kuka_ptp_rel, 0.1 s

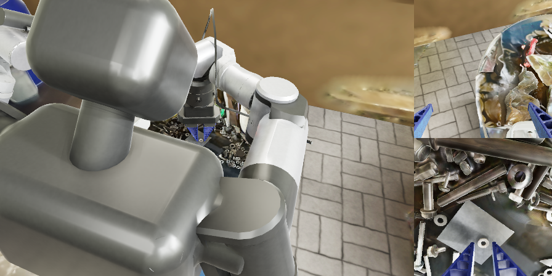R joints -90 -19 68 -61 -82 89 -51, 399 12 16, -1 0 -100, 39 -92 0, 20. L joints -13 46 29 -131 59 87 82, 438 317 201, 78 -22 -58, -25 -97 3, 103. Camera -172 -220 773, 59 22 -78, 35 -94 0

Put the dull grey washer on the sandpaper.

R: PTP_REL {A1 -0.36, A2 -0.21, A3 -0.21, A4 -0.34, A5 -0.24, A6 0.42, A7 -0.24}
R: GRIP(25.6)
